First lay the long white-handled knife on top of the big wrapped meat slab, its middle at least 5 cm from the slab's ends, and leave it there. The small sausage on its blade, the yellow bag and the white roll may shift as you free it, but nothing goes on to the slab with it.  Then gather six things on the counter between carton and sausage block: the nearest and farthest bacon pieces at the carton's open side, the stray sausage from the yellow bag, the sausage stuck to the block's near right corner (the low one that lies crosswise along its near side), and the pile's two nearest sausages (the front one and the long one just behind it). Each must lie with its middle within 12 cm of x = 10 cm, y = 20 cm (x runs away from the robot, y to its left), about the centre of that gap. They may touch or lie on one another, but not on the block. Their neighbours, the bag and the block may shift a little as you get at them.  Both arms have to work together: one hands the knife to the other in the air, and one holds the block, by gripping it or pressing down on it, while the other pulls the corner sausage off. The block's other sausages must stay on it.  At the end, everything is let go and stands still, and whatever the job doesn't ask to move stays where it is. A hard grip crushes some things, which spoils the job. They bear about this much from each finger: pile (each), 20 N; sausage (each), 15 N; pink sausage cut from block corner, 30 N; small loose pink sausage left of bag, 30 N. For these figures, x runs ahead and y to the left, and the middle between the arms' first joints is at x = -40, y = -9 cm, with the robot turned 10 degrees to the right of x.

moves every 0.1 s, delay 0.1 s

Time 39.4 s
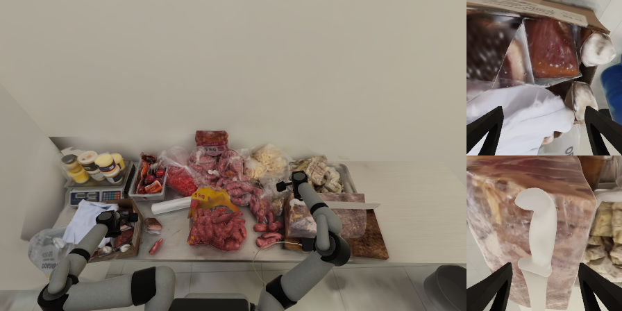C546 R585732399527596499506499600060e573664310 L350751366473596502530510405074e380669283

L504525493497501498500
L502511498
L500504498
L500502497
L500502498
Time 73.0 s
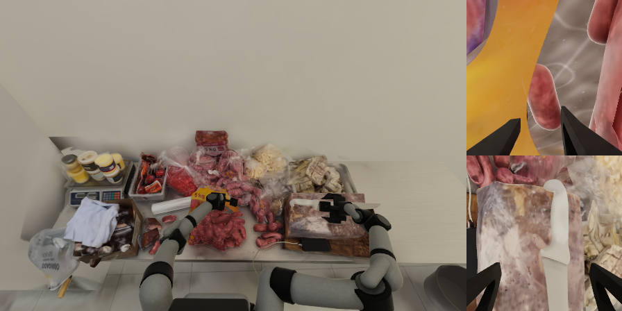C546 R603723376460578547510452587080e586659279 L478788415506599510485511402030e437708333

L495503485
L494506481
L493510477496499500500
L493512480495499500500
L493514480494498500500
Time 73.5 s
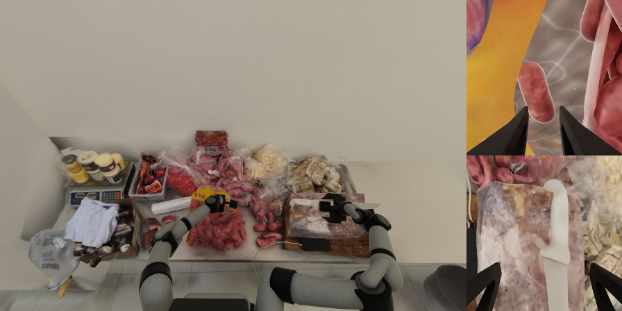C546 R603723376460578547510452587080e586659279 L478785412507598516484517403028e430708331

L493515478494498500500
L492517476493498500500
L493517478493498500500
L492518477493498501500
L492519475492498501500
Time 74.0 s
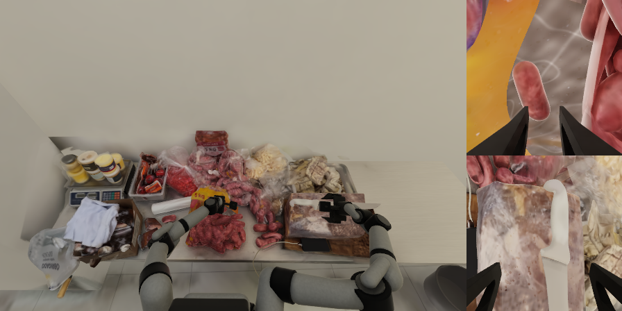C546 R603723376460578547510452587080e586659279 L478785410508598518484519403027e426708330

L492520474492498500500
L491521473492498500500
L491521476492498501500
L492521478491498501500
L492521479491498501500
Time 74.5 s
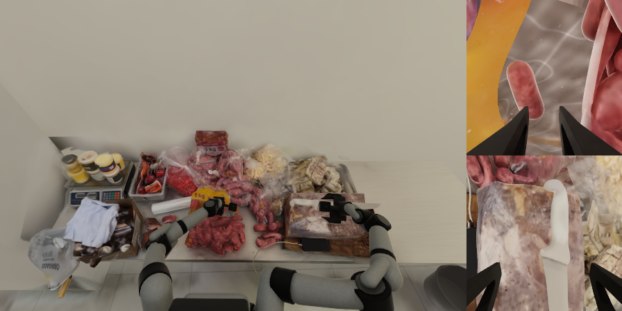C546 R603723376460578547510452587080e586659279 L478784408508598518484519403027e424708330

L492521479491498501500
L492521479491498501500
L492521479491498501500
L492521479491498501500
L492521479491498501500
L491521476491498501500
L491521473491498501500
L490521471491498501500
L490521475492498501500
L491521478492498501500
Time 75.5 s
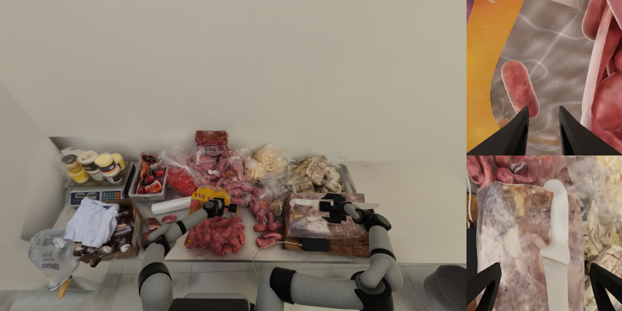C546 R603723376460578547510452587080e586659279 L478784406508598518484519403027e423708329

L491521479492498501500
L491521479491498501500
L491521479491498501500
L491521479491498501500
L491521479491498501500
L491521479491498501500
L495521490491498501500
L498520500491498501500
L498518499493498501500
L503510503497496503508
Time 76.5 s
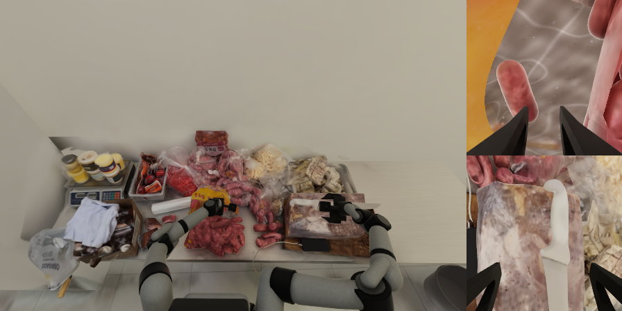C546 R603723376460578547510452587080e586659279 L477787407507599514485515402028e426708330

L500500500500500500507
L500500500500500500500
L495503500
L497505500
hold
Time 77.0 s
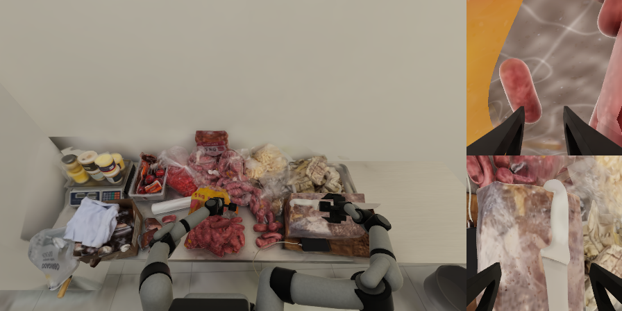C546 R603723376460578547510452587080e586659279 L477788408505599514486515402035e428709331

hold
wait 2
L502501504499496503500
L504501509500492506500
L508499511501493505500
L510497510501495504500
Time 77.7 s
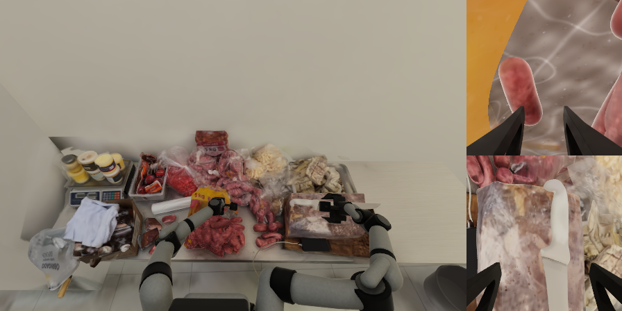C546 R603723376460578547510452587080e586659279 L477790410499599513491513401035e434709332

L505496509501495503500
L503495509502494504514
L503496509502492506514
L505496509502492506508
L508495508501493505500
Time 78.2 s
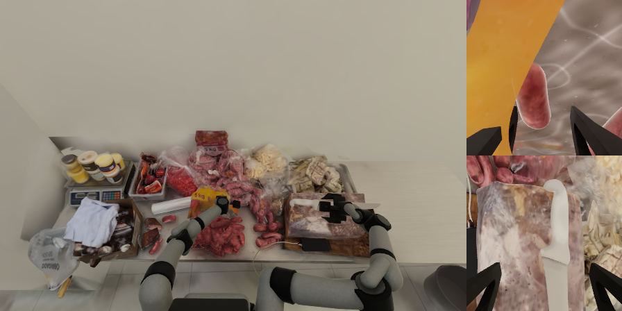C546 R603723376460578547510452587080e586659279 L478791413488598514501514401048e446708334

L506495506501496503500
L505496502
L502496502
L499497502
L498497502
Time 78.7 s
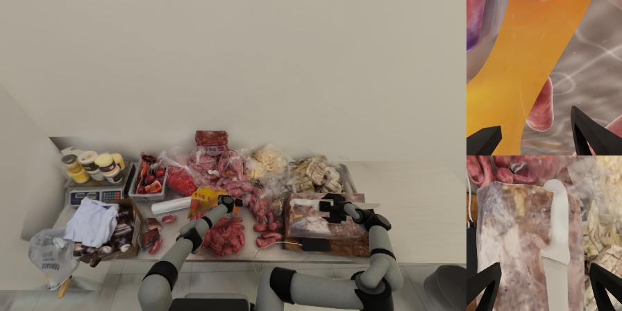C546 R603723376460578547510452587080e586659279 L480791414484598514505515401049e454706334

L498497502
L498497502
L500498502
hold
hold
hold
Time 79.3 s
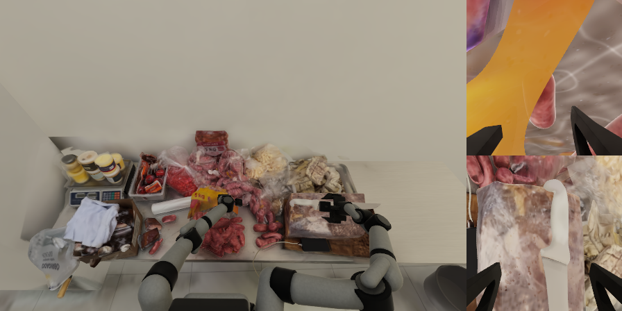C546 R603723376460578547510452587080e586659279 L480790415484598514505515401049e454706334

hold
hold
L498503500
L497505501501499501500
L498506501
L500507500
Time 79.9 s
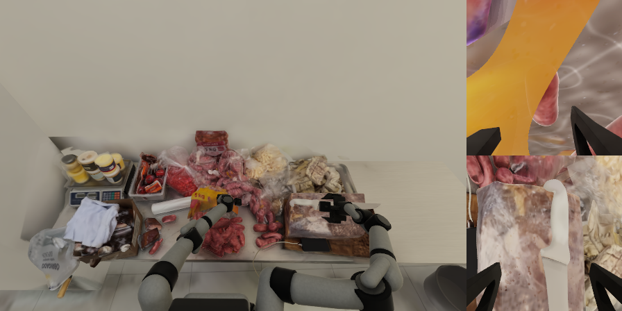C546 R603723376460578547510452587080e586659279 L479790415482597515507516402049e455706334

L501509500500500500500
L499508500
L501509498
L502509500
L500508500500500500500
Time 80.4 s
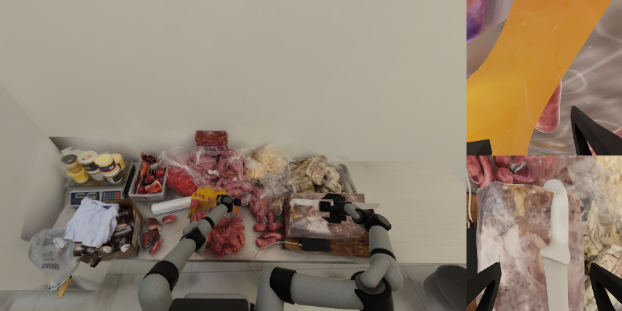C546 R603723376460578547510452587080e586659279 L478793416482597515507517402049e458707334

L501509498
L502510499
L502509499
L501510497
L502510498
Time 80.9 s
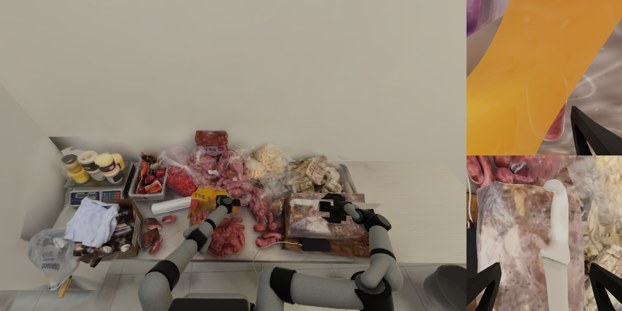C546 R603723376460578547510452587080e586659279 L476796417481597516508518402049e460709334

L503507499
L505505498500501499495
L505502499500501499495
L503501500500501500495
L503500500500501500495
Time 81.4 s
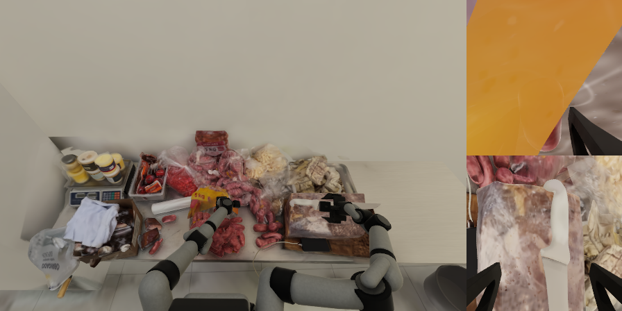C546 R603723376460578547510452587080e586659279 L476798417480597515508517402043e460712333

L504501499500501499495
L503501499500500499495
L499500500500500500495
L498499501500500501495
L499500501500500500495
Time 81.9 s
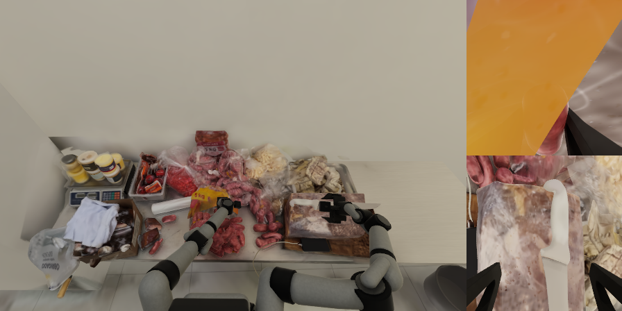C546 R603723376460578547510452587080e586659279 L477798416481597515507517402035e460712333

L501500501500500500495
L502500499500500500495
L501500499500500500508
hold
L497499501
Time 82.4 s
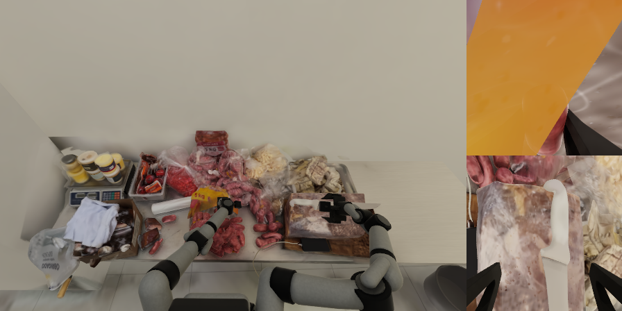C546 R603723376460578547510452587080e586659279 L478799416482597515507516402033e460712333

hold
hold
hold
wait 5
L501496499
L502491498
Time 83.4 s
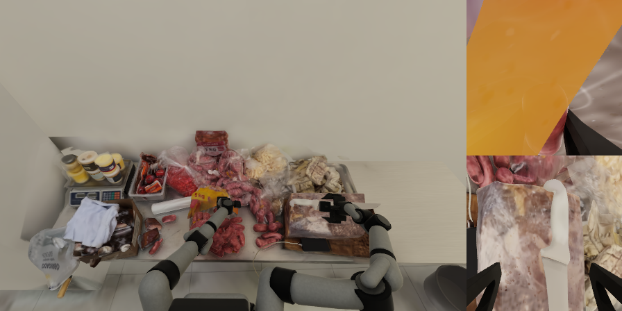C546 R603723376460578547510452587080e586659279 L477798416481597515507517402033e460711333

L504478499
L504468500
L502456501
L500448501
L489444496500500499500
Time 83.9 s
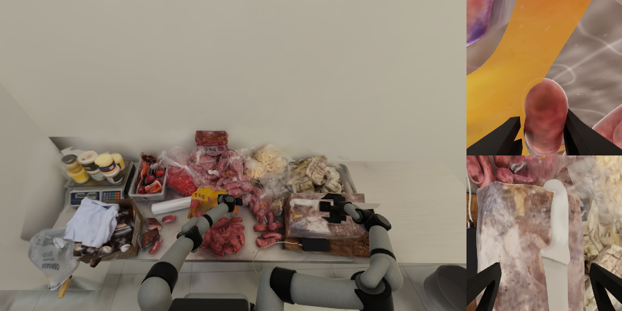C546 R603723376460578547510452587080e586659279 L480785414481597515507517402032e453701334

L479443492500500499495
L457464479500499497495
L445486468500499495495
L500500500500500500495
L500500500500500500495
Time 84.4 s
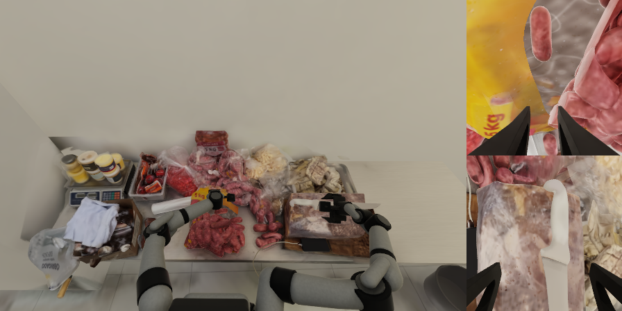C546 R603723376460578547510452587080e586659279 L467765408486598517509518402023e428690333

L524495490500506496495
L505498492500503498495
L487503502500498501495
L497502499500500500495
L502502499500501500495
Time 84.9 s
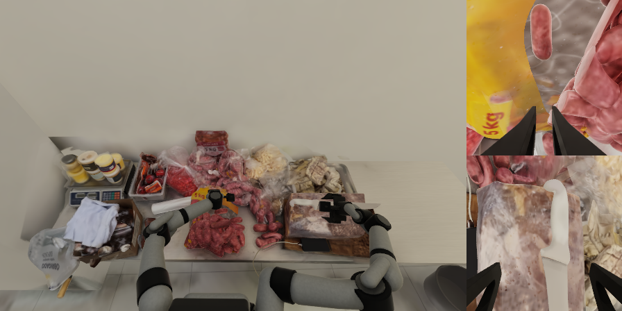C546 R603723376460578547510452587080e586659279 L470764407488598517507518402013e428689333

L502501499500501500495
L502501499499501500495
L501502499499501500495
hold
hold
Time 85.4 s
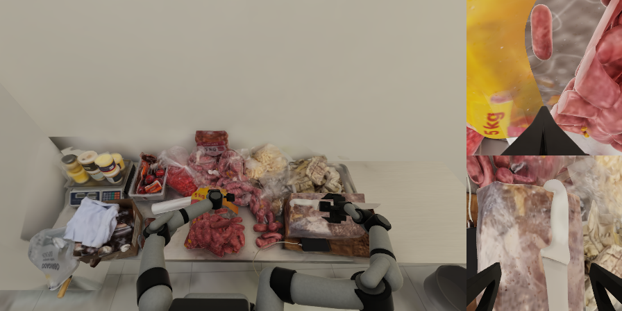C546 R603723376460578547510452587080e586659279 L470764407488598518507518402000e428690333

hold
L503503501499501500514
L506505502499501500508
L512511506497503499521
L518515509495504499515
L521517510495504499529
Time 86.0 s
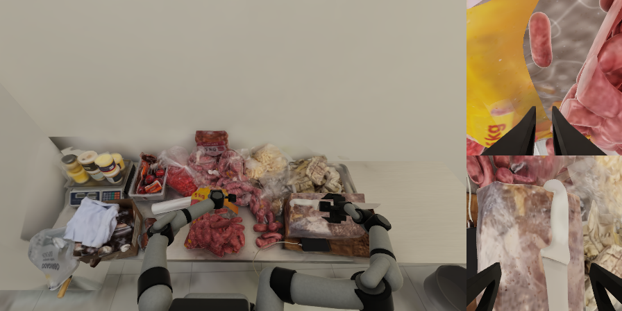C546 R603723376460578547510452587080e586659279 L473768408488598515503515401018e432691334

L525516511496505498521
L519524509496505498520
L512532506497503499510
L504536503498501499505
L502534502
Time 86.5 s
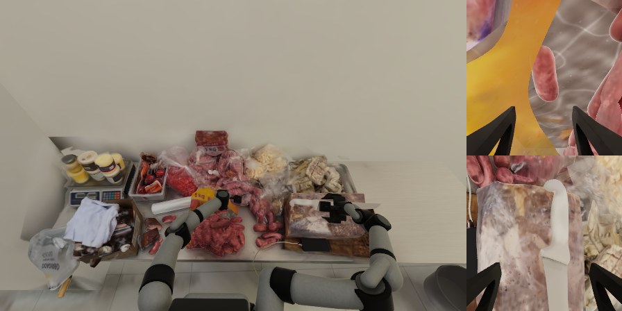C546 R603723376460578547510452587080e586659279 L480780413490599509496509400051e446698335

L501523502
L502515501
L502506502
L502501501
hold
